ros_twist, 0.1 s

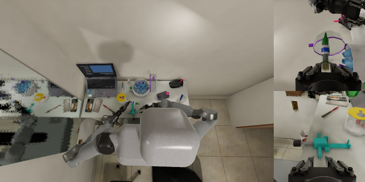R 278 36 41, -11 75 -65, 99 14 0, 32. L 332 141 199, 74 -67 6, 6 -3 -100, 24. Camera 29 41 1296, 36 2 -93, 2 -100 -2

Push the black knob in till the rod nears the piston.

right_twist: {linear: {x: 0.001, y: 0.004, z: 0.005}, angular: {x: 0.00, y: 0.00, z: 0.00}}
right_gripper: {position: 0.031}
left_twist: {linear: {x: -0.008, y: 0.035, z: -0.030}, angular: {x: -0.62, y: 0.35, z: 0.02}}
left_gripper: {position: 0.000}
